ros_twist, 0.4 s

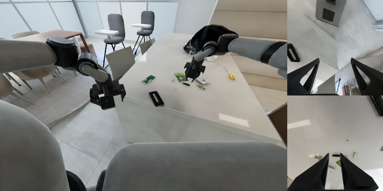R 549 -230 103, -1 1 -100, 53 84 1, 30. L 356 203 127, -1 -1 -100, -31 95 -1, 89. Base. Camera 63 61 459, 71 -1 -71, -2 -100 0

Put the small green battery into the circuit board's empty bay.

right_twist: {linear: {x: 0.000, y: 0.000, z: 0.000}, angular: {x: 0.00, y: 0.00, z: 0.00}}
right_gripper: {position: 0.029}
left_twist: {linear: {x: 0.000, y: 0.000, z: 0.000}, angular: {x: 0.00, y: 0.00, z: 0.00}}
left_gripper: {position: 0.089}
cmd_vel: {linear: {x: 0.043, y: 0.027}, angular: {z: 0.000}}
